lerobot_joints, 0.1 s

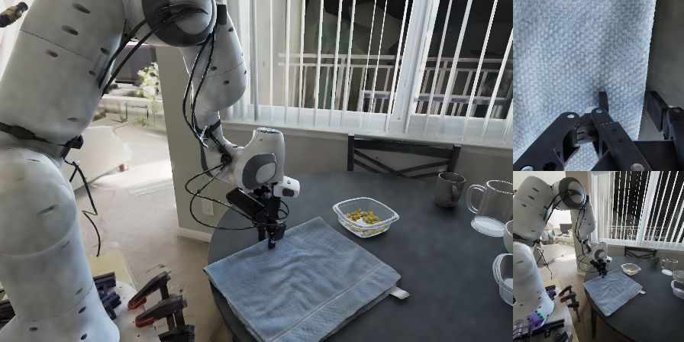R joints 7 32 4 -130 -5 162 14, 511 112 18, 0 -1 -100, -5 100 -1, 41. Camera 56 -496 594, 52 75 -41, 82 -57 0
{"j1.pos": 7.4, "j2.pos": 31.9, "j3.pos": 4.4, "j4.pos": -130.1, "j5.pos": -5.4, "j6.pos": 161.7, "j7.pos": 14.3, "grip.pos": 48}

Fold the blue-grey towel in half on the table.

{"j1.pos": 7.3, "j2.pos": 32.0, "j3.pos": 4.7, "j4.pos": -130.3, "j5.pos": -5.0, "j6.pos": 161.7, "j7.pos": 14.0, "grip.pos": 1}
